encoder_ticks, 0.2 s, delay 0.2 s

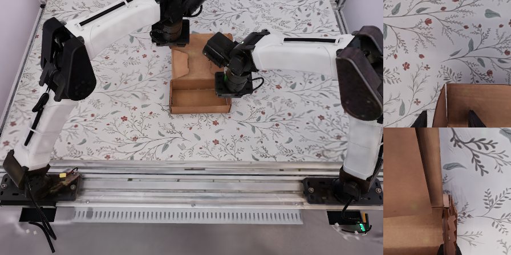R joints 49 117 82 -47 9 46, 290 -109 42, 23 1 -97, 3 -100 0, 8. L joints -44 139 133 -68 -20 -43, 421 70 122, 44 6 -90, 4 -100 -5, 40. Camera -179 13 750, 45 -1 -90, 1 -100 2
2602,3378,2982,1517,2152,2570,8,1548,3632,3563,1270,1821,1556,40

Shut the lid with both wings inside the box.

2602,3378,2982,1516,2152,2571,8,1547,3631,3566,1266,1818,1556,0
